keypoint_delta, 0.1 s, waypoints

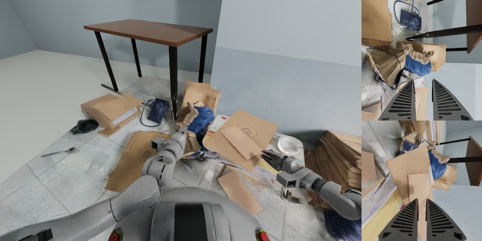R 443 648 464, -31 39 86, -13 -92 37, 19. L 19 548 526, 28 40 87, 12 -92 38, 43. Base. Camera 975, 0 66 75, 100 0 0

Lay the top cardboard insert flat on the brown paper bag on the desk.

R523419444500507498498499502 L500500500501495502500504499 B500500500
